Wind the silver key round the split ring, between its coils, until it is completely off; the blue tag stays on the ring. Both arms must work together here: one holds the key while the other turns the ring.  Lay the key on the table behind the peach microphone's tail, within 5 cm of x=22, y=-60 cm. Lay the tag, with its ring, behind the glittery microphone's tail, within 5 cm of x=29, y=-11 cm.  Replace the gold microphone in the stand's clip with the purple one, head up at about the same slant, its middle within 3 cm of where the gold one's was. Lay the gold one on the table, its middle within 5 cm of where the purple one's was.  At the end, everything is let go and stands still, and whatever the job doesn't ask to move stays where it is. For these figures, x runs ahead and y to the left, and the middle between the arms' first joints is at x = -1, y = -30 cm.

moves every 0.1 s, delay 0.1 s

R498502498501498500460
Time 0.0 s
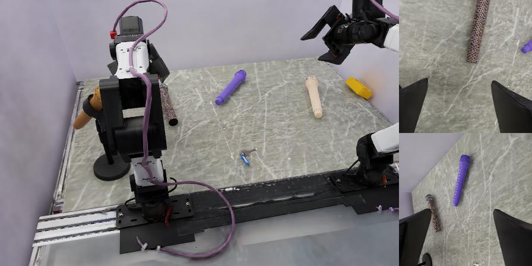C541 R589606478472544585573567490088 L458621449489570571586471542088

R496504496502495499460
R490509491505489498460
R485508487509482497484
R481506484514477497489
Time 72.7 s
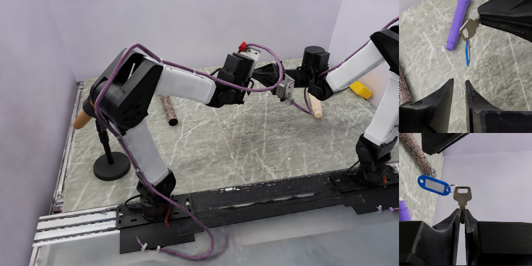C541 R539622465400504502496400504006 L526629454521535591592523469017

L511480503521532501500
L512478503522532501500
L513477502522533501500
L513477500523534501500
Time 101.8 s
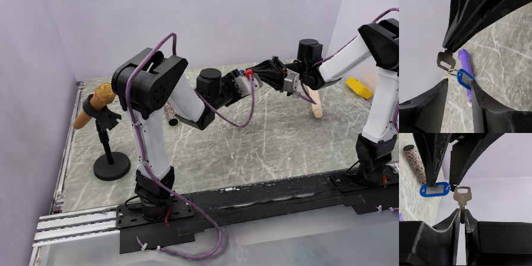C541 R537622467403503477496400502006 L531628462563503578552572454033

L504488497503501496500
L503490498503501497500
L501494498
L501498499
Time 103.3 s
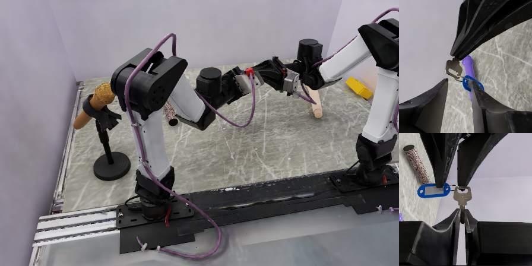C541 R537622467403503477496400502006 L532624461564498577554572457033

L505502502497513503500
L504498503498510502500
L507494501500507500500
L506492502501505500500
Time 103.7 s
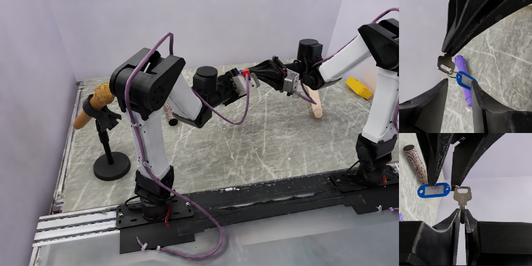C541 R537622467403503477496400502006 L532627461570503571548571449033

L504490504502503500500
L503490505
L502490505
L502491503
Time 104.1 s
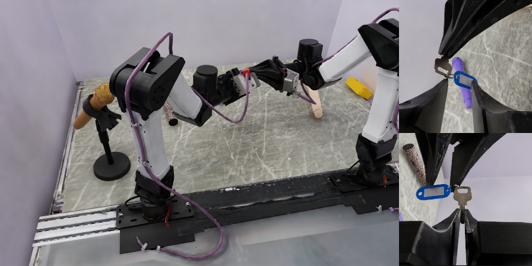C541 R537622467403503478496400502006 L533627461572504570547571448033

L502496501
L499500500
L498501500
L498501500
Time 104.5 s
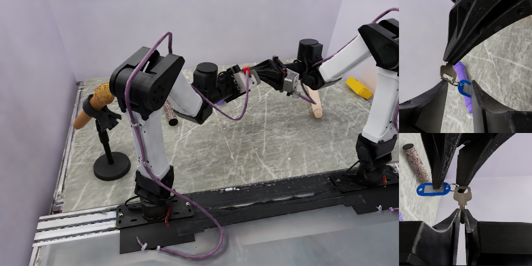C541 R537622467403503478496400502006 L534625461573502568547572448033

L498501500
L498501500
L498502500
L499502500
L499503500
L499503500
L499503500
L498503500498501501495
L497503501496504503495
L497502501496504503490
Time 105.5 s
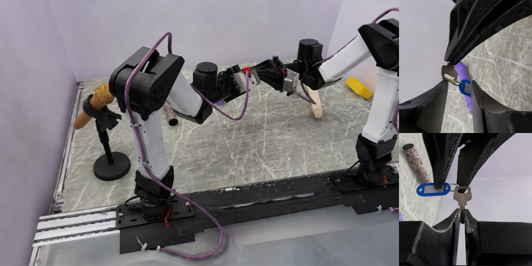C541 R537622467403503478496400502006 L534625462573502568546572448030

L500500499497504502490
L506497498499504501490
L507496498500504500490
L507495499501503500491
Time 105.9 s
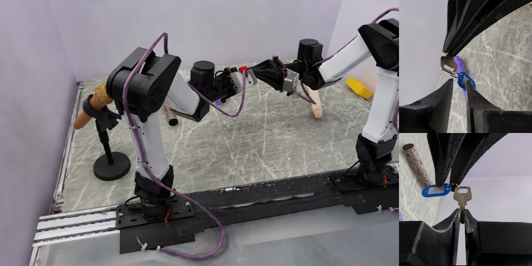C541 R537622467403503478496400502006 L532627462573507568544571445017

L507494500501503499494
L506494500
L504496499
L503498499
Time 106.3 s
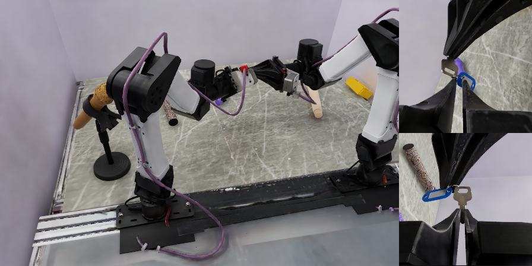C541 R537622467403503478496400502006 L532626462574507567544571445010

L502498499
L502498500
L502498500
L501498500
L501498500
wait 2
L500499501501500500521
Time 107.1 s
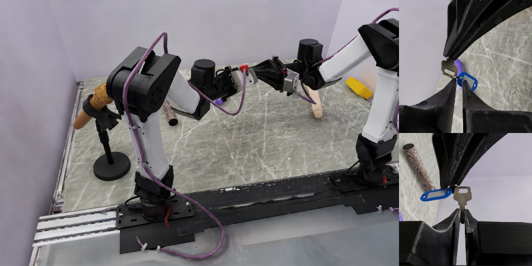C541 R537622467403503478496400502006 L533625462574507566543571445010

L500499501501500500521
L500499500501500500515
hold
L498503500
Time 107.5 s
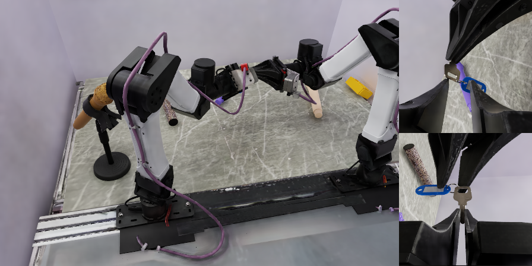C541 R538622467403503478496400503006 L533624462575505566543572445030

L497504501
L498504501
L498504500
L498504500
L498504501
L498504500
L498504500
L498504500
L499504500
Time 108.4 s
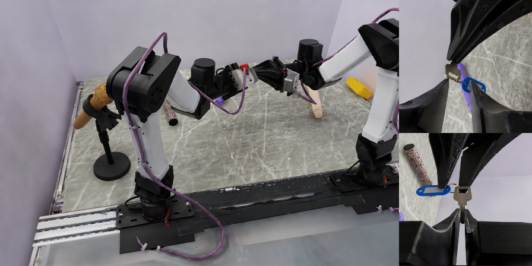C541 R538622467403503478496400503006 L533624462575505566543572445030

L500504499
L500504499
L499504499
L499504499
L500503499
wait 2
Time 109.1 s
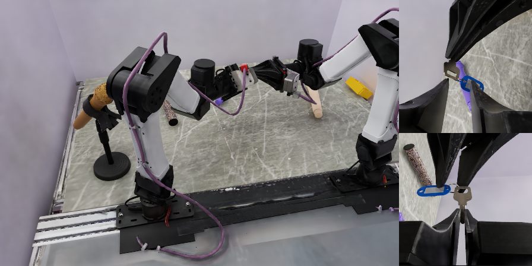C541 R538622467403503478496400503006 L533625462575506566543572445030

hold
L501501500499506499500
L502500500499512499500
L504499499498518498500
L505495499499521497500
L509489497500524496500
L512485496501525496500
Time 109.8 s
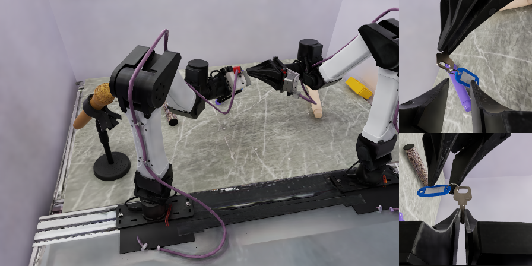C541 R538622467403503478496400503006 L531628462582508557536569438030

L511484495501520496500
L509486495501514497500
L508488495501509497500
L506489498500506498500
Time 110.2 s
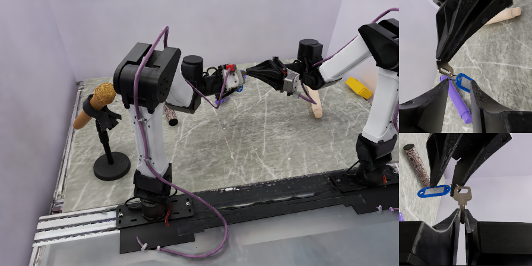C541 R538622467403503478496400503006 L533627462589506544528569433030

L505489499500505498500
L504490499500504498500
L502493500499503499500
L500497501
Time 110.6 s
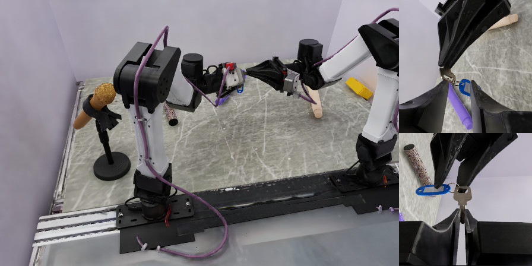C541 R538622467403503478496400503006 L534625461591504540527569433030

hold
hold
L499503500
L499502500
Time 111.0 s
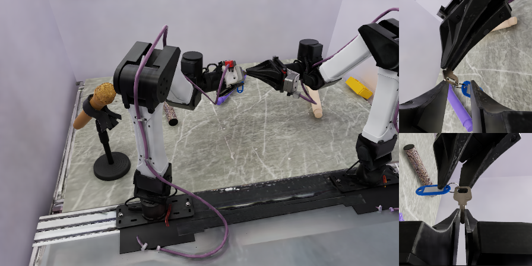C541 R538622467403503478496400503006 L534624461592504539526569432030

hold
hold
hold
hold
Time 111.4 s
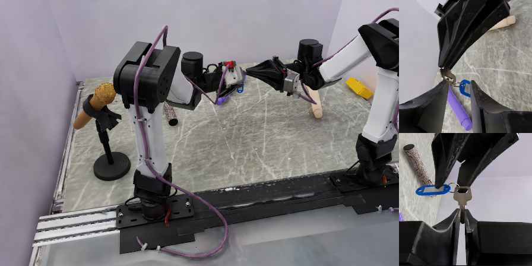C541 R538622467403503478496400502006 L534625461592505539526568431030

hold
L499499501501499500495
L499499501501499500495
L499499501501499500490
L500499500501499500490
L500499500501500500490
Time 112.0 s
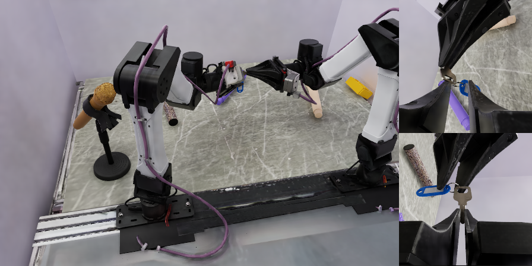C541 R538622467403503478496400502006 L534625461592505540526568431022

L500499499501500500490
L501499499501500500495
L500499499501500500495
L500499499501500500495
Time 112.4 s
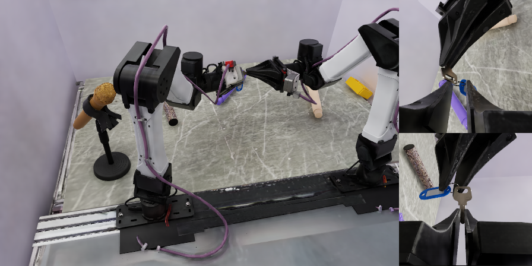C541 R538622467403503478496400502006 L534625461591505540526568432019

L501499499501501500505
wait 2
L500499499498495497500
L500499500495489494500
L499499500492483491500
L498499502490480490500
L497499503489479489500
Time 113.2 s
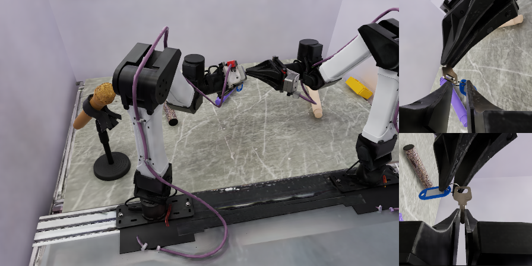C541 R537622467403503477496400502006 L534624462587503548535565433019

L496499503488478488500
L496499503472484476500
L495500503456490464500
L496500503443495453500
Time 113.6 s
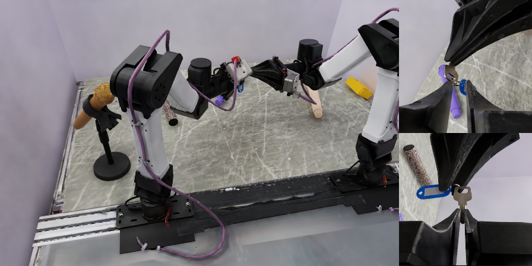C541 R537622467403503477496400503006 L534624462578501562554550432019

L498501502436498446500
L498501503432500443500
L498502504430501442500
L499502505428501441500
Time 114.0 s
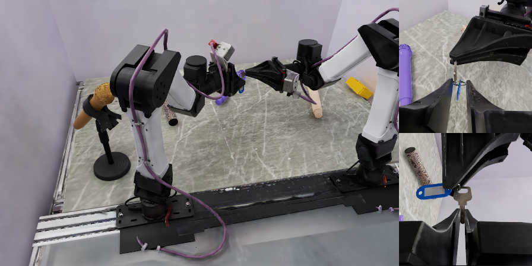C541 R537622466403503477496400503006 L533623462577500563562482424020

L499502505427501440500
L499501504444500454500
L499501505463500469500
L499501505478500483500
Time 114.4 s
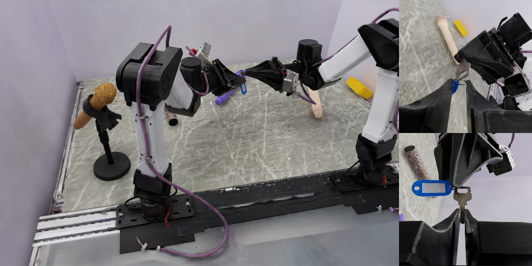C541 R537622467403503478496400503006 L532624463577500563539421453019

L499501505488500490500
L499501505494500495500
L499501505497500497500
L498502505
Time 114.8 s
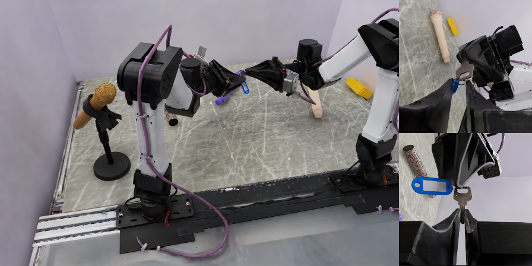C541 R537622467403503477496400502006 L531624464577501564530411465019

L499502505
L500500503
L501499501
hold
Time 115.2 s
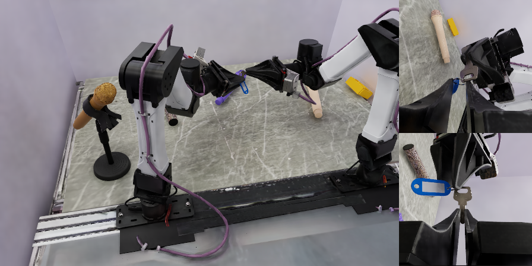C541 R537622467403503478496400502006 L531625465577501564529410466019

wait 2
L500498500518500515500
L500498500536499530500
L500498500533499528500
R499500498 L500498499523498521500
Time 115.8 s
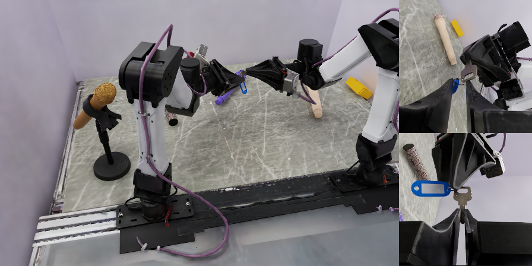C541 R537622467403503478496400502006 L531625465577500563538421453019

L500499499512498512500
L500499499506498507500
L500499499503498504500
L500499499502498503500
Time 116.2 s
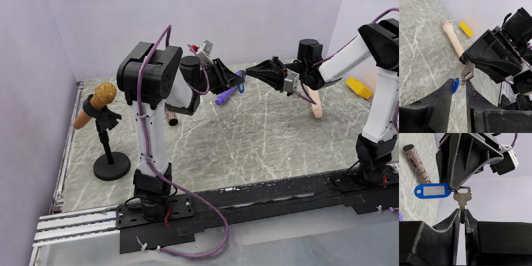C541 R537622467403503477496400502006 L531624465577500563547433442019

hold
hold
L501499499
hold
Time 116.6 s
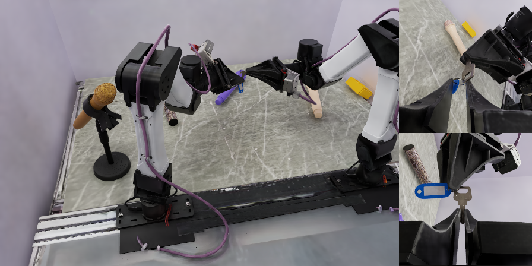C541 R537622467403503477496400502006 L531624465576501565550436442019

hold
L501499498
L501499498
L501499498512501509500
L501499497524500520500
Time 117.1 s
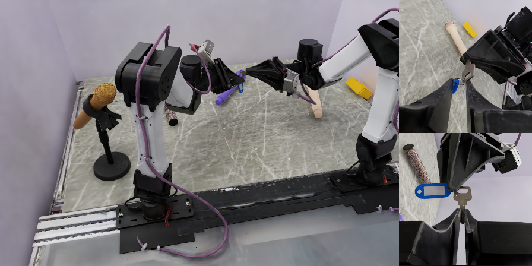C541 R537622467403503478496400502006 L531624465576501565551436442019

L500499497535500529500
L500501496540500535500
L498507497529500527500
R499502500 L497508499518499518500
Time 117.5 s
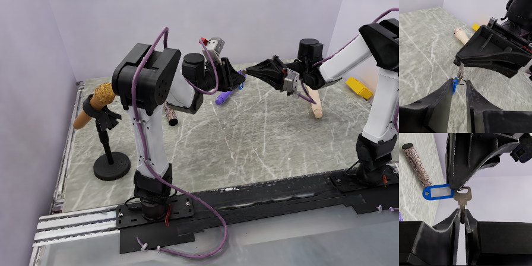C541 R538621467402503478496400502006 L532621464576499565562469427019

R499502500 L497509499508500510500
R499502500 L498509499503500506500
L498509498501500503500
L499508497
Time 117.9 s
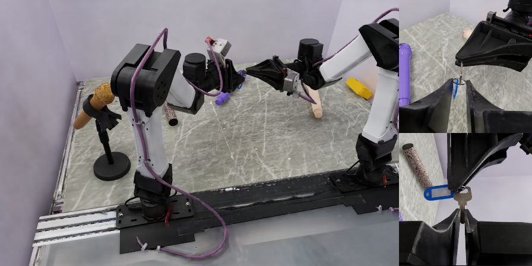C541 R538621467402503478496400502006 L532622464576499565564485425019

L499508497
L499506498
L499503500
R500501502
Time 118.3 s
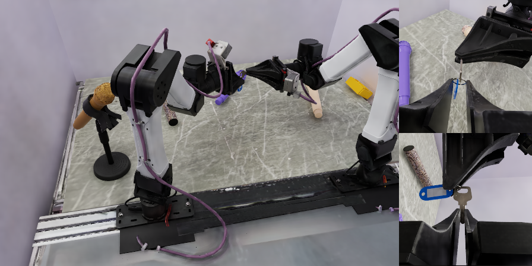C541 R537621467403503477496400502006 L532623463576500565564486425019

R500501502
R500501502
R500501502
L500501500485501488490
L500501500470501475490
L501501500458502465490
L500501502451502459490
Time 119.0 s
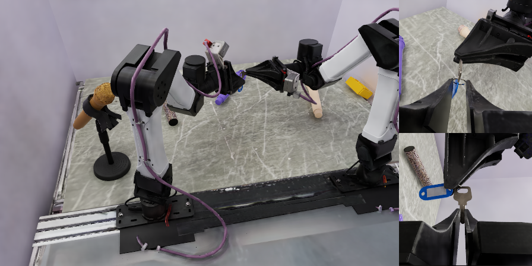C541 R537622466403503477496400503006 L532623463576500565562469428019

R500499502 L500500502462502468490
R500498501 L501496502476502478490
R500497501 L501495502487502488490
R500498501 L501495503494502494490
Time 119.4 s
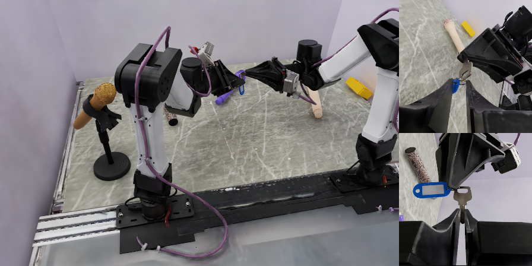C541 R537622466403503476496400503006 L531625463576501565548432445019

R501498501 L501496503497502496490
L500497503498502498490
L500497504
L500497503
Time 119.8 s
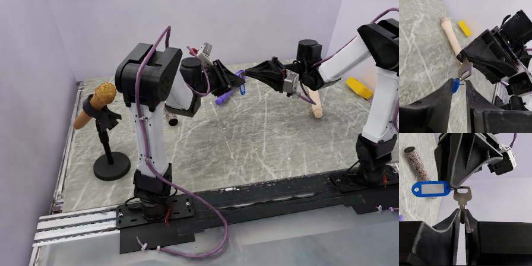C541 R537622466403503476496400503006 L531625463577501564545427448019

L501498503
L501499502
hold
hold
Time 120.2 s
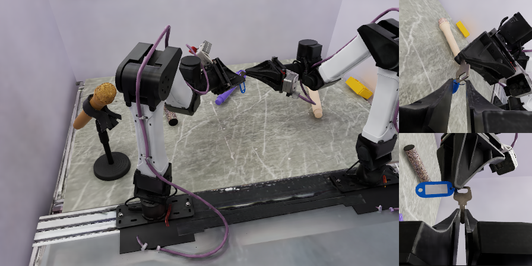C541 R537622467403503478496400502006 L531623464577500564544427447019

R500499498 L500502500
R500499498
hold
hold
